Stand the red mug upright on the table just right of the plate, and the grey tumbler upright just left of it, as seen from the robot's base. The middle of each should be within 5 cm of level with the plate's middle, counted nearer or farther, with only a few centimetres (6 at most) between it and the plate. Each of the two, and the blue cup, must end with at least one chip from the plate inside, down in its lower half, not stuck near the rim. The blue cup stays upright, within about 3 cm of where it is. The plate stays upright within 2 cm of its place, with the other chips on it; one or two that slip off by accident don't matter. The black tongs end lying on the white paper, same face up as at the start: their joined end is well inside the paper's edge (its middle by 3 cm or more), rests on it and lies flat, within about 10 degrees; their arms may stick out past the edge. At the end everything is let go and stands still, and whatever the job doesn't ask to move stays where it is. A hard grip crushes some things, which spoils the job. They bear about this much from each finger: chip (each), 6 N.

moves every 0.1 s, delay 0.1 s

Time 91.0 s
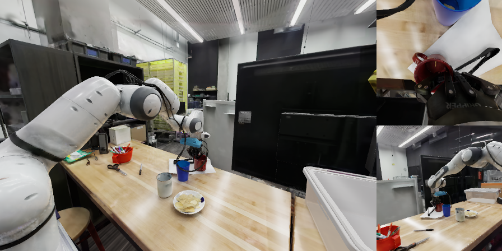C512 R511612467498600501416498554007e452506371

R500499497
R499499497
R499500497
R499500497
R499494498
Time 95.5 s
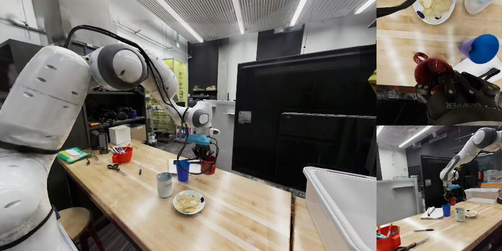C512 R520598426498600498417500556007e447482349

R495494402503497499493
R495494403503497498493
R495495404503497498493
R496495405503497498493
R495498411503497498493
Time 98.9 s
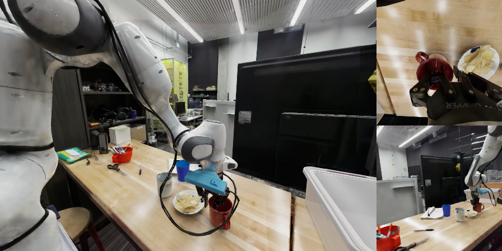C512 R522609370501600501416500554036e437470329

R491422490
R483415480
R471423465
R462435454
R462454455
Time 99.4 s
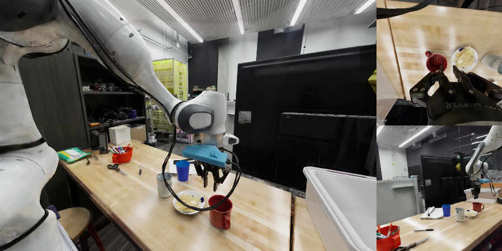C512 R518582364500600502416499554036e422464320

R465468461
R476483474
R485492484
R492498489497499501500
R496500492497499501500
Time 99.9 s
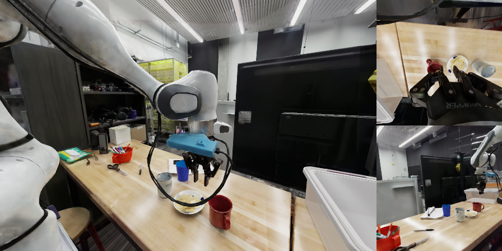C512 R510574356501600503416499555036e407463313

R498500492497499501500
R499499493497499501500
R500498493497499501500
R500498495
R501497498
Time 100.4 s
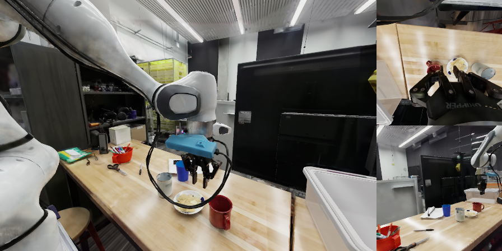C512 R509575354500600501416499554036e407463313

R501497501
R501497502
R501498503
R501499502
hold
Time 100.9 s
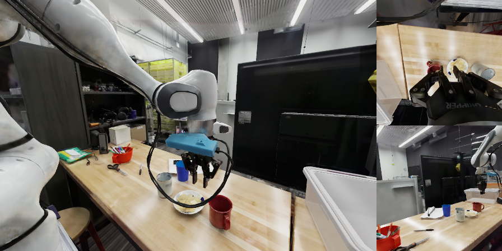C512 R509574354500600500415500553036e407463312

hold
hold
hold
hold
hold
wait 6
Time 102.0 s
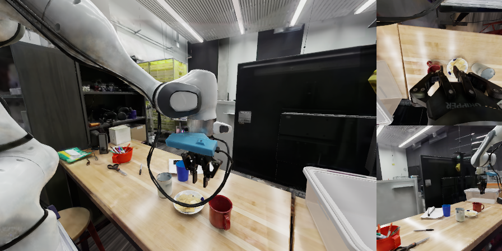C512 R509574354500600500416500554036e407463312

hold
hold
hold
hold
hold
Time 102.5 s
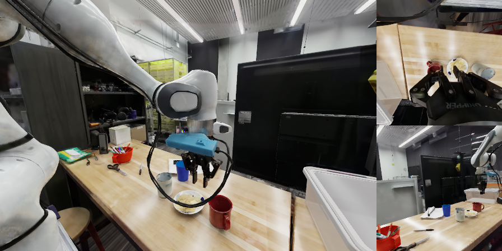C512 R509574354500600500416500554036e407463312

done
